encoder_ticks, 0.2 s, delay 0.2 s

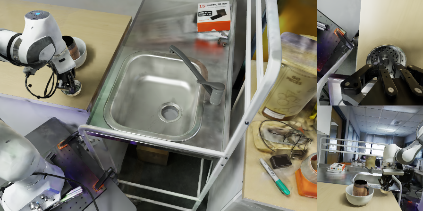R joints 12 -21 24 -161 12 139 77, 297 197 36, -1 -2 -100, 78 62 -2, 18. Camera 109 -500 809, 40 40 -82, 71 -71 0
2189,1804,2316,215,2180,3632,2921,18

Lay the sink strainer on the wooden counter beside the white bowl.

2194,1808,2317,225,2195,3640,2922,0
